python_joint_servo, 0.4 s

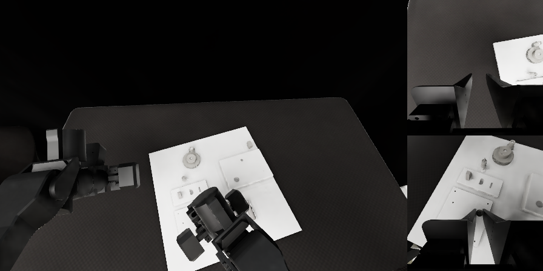R joints 40 114 77 -22 0 0, 370 63 52, 40 34 -85, 65 -76 0, 9. L joints 9 108 88 -45 0 0, 447 322 120, 42 7 -91, 16 -99 0, 26. Camera 273 48 605, 55 5 -84, 3 -100 -3
right.servo_j([0.700, 1.990, 1.347, -0.375, 0.001, 0.001])
right.gripper.move(0.009)
left.servo_j([0.158, 1.881, 1.532, -0.783, -0.003, -0.003])
left.gripper.move(0.026)

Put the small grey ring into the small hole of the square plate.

right.servo_j([0.698, 2.003, 1.341, -0.360, 0.002, 0.003])
right.gripper.move(0.000)
left.gripper.move(0.028)
